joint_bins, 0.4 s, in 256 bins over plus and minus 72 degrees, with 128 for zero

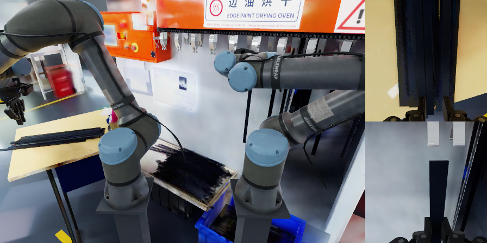R joints -29 -44 -143 -90 27 99, 407 -260 279, 75 -51 -42, -56 -83 0, 15. L joints -16 -116 -88 -65 89 148, 316 804 122, 1 -1 -100, -96 -27 0, 24. Camera -552 -14 577, 88 6 -46, 5 -100 -2

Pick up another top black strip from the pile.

128 128 128 128 129 128 0 133 111 142 132 129 131 68
